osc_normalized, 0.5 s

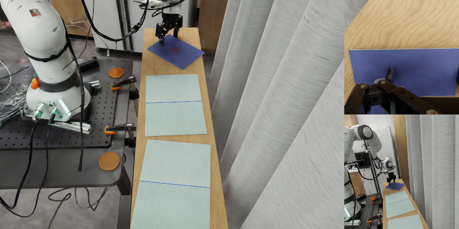R 354 382 26, -8 -7 -99, 70 70 -11, 87. Camera 340 -615 748, 2 62 -79, 100 -3 0

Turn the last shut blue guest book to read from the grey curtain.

[-0.064, -0.058, -0.001, 0.006, -0.002, 0.090, -0.98]
